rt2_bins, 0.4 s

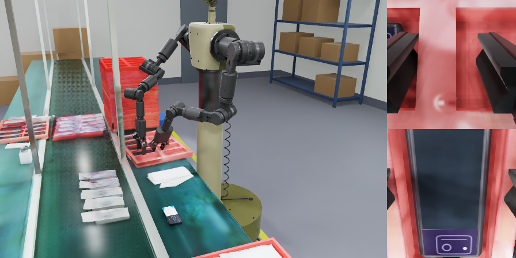R 464 -65 31, 3 1 -100, 12 -99 -1, 72. L 361 -80 27, 9 -58 -81, -99 -13 -2, 40. Base. Camera 806 1783 849, -32 -88 -34, -94 34 0

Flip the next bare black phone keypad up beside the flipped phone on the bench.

0 129 128 128 128 128 128 20 131 128 130 128 126 128 118 128 128 128
